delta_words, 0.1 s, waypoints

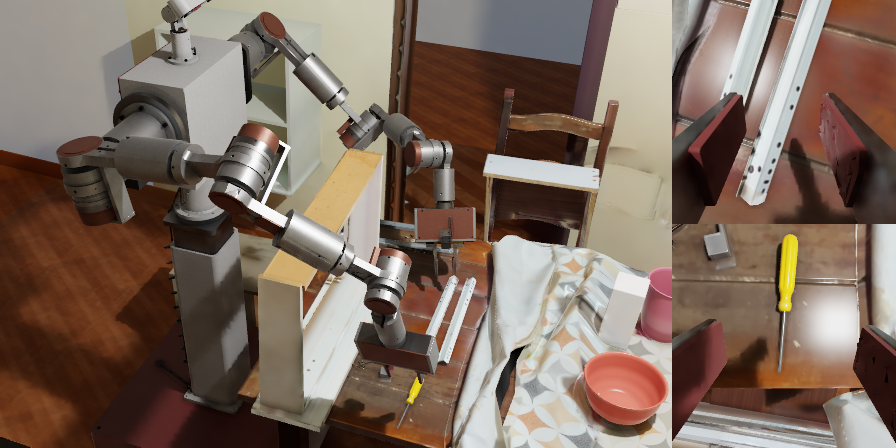R 145 1165 1154, 22 92 32, 92 -9 -37, 60. L 280 1212 1568, 3 87 -48, -100 6 5, 38. Camera 1296, 0 56 83, 100 0 0

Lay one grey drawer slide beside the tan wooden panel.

R right 0 tipaway 0 open 1 L right 24 down 1 away 84 tipaway 3 ccw 19 tipleft 1 close 1
